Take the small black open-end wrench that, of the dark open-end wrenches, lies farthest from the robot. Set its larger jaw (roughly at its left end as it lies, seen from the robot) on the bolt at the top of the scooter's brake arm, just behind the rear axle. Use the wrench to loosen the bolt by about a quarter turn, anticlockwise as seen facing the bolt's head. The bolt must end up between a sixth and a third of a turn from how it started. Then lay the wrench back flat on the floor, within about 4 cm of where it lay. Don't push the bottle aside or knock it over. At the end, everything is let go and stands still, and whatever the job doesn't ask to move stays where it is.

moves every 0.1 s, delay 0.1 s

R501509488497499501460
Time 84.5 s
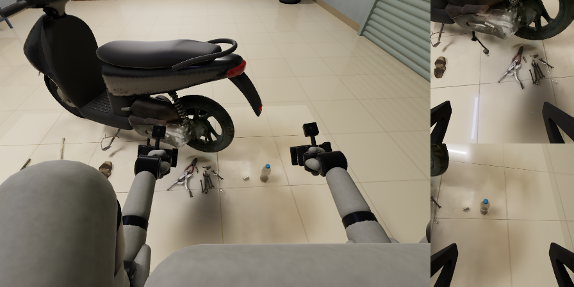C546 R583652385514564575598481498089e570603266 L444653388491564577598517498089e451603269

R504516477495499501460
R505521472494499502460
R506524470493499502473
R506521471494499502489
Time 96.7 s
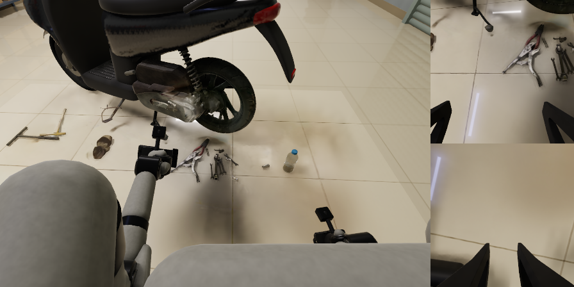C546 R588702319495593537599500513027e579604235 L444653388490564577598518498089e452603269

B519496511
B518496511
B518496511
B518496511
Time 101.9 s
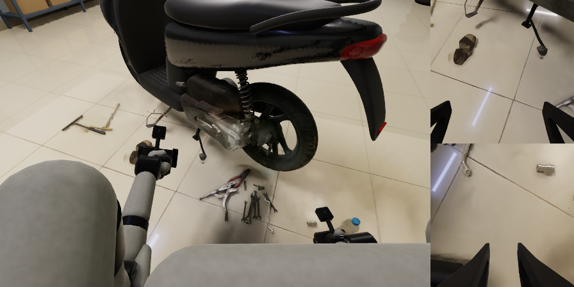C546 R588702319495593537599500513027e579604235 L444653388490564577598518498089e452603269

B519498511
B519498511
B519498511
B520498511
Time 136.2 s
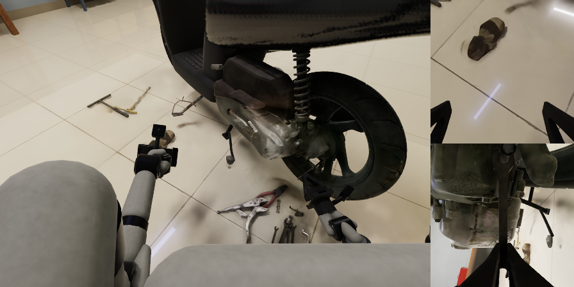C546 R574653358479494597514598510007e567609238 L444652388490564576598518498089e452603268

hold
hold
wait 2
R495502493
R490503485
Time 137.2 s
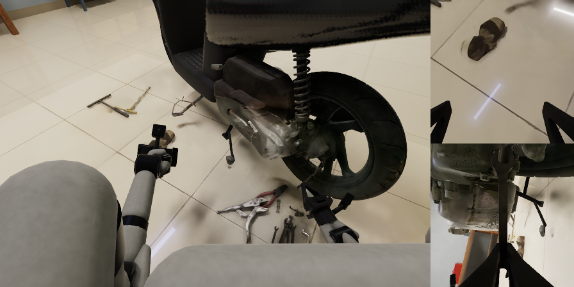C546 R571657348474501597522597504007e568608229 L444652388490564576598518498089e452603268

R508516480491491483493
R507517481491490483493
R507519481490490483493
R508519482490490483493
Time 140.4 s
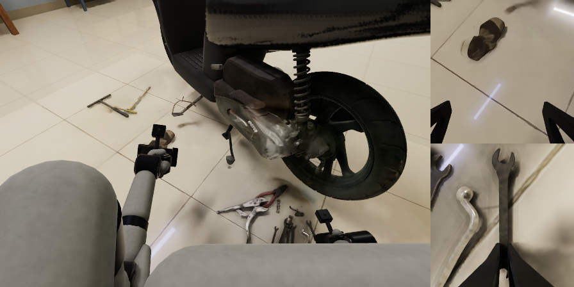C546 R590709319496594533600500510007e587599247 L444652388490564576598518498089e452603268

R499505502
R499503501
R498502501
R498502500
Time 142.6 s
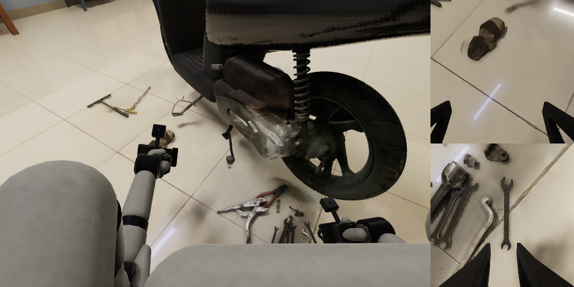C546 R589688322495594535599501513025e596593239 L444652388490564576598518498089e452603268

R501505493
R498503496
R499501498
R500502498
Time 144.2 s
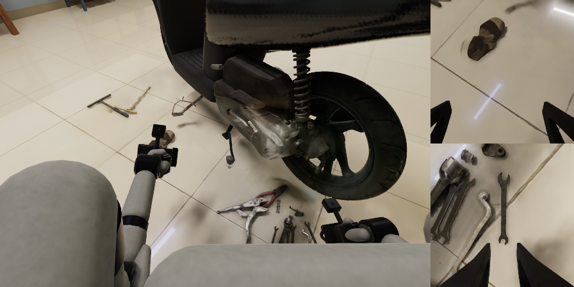C546 R590689320495594533599501512025e596593238 L444652388490564576598518498089e452603268

hold
hold
hold
hold
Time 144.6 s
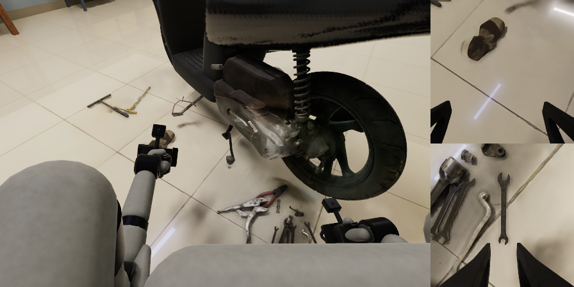C546 R590689320495594533599501512025e596593238 L444652388490564576598518498089e452603268

done
